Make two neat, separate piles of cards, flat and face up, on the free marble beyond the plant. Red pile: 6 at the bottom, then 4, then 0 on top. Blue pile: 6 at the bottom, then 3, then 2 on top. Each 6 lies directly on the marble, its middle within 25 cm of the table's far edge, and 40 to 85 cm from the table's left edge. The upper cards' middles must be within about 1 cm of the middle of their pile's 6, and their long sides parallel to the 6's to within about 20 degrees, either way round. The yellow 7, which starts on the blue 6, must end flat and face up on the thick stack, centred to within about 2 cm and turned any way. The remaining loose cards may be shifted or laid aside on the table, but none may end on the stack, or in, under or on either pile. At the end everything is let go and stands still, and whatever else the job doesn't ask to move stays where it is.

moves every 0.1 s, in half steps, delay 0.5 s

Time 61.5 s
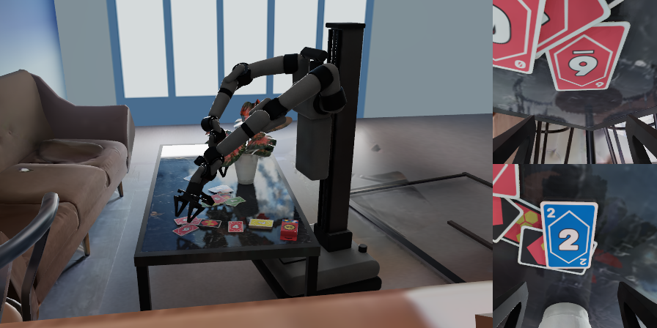C520 R470691722509599508432501573070e496583761 L442695624464585461573499431068e527601661

R492510486
R493510489
R497508490
R499504491
R497502492
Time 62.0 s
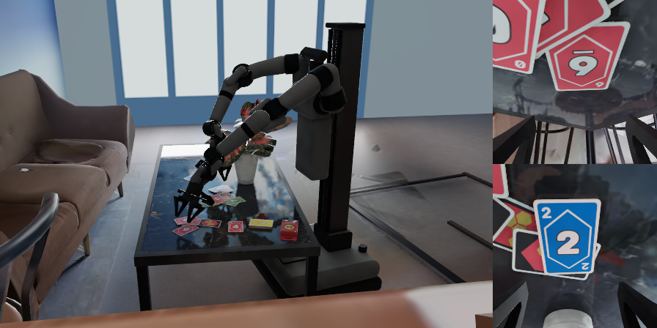C520 R470695723509599510433499575070e496583757 L442695624464585461573499431068e527601661

R497502492
R497502492
R498500495
R500500496
R500500496
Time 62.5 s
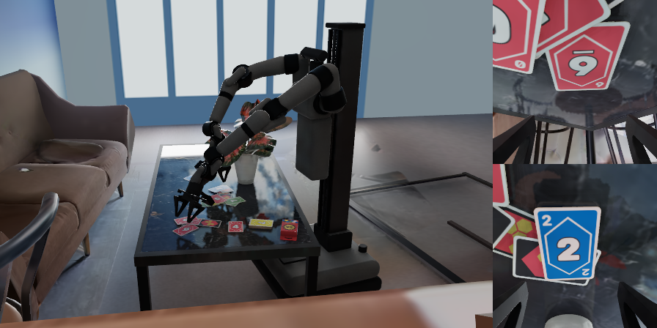C520 R469695723508599509434499575070e496584756 L442695624464585461573499431068e527601661

hold
hold
hold
hold
R496516494497500501500
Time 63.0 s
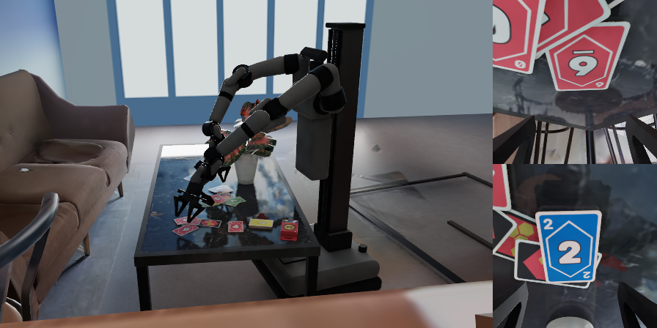C520 R469696722508599508434499575070e496584756 L442695624464585461573499431068e527601661

R493530491496500500500
R497534492496498499500
R500528494
R498520493498498499500
R498516495
R497514497497500501500
R497512497
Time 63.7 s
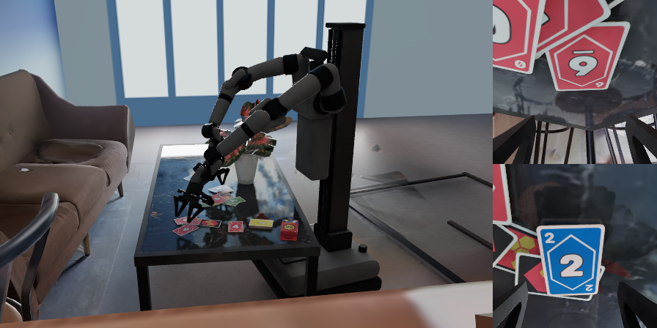C520 R468699720508600505434501575070e496587755 L442695624464585461573499431068e527601661

R500508500
R499506502
R499506502
R499506502
R500506500
